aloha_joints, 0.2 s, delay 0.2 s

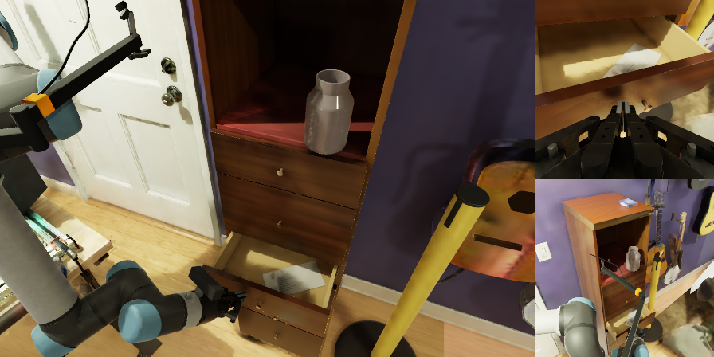R joints -221 5 61 -161 -38 269, 741 -209 -369, 56 56 -62, 76 -64 11, 1. Camera 863 -617 418, -8 74 -67, 99 10 -1
[-3.856, 0.083, 1.069, -2.813, -0.665, 4.689, 0.01]

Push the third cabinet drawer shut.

[-3.752, 0.102, 1.084, -2.970, -0.680, 4.852, 0.00]
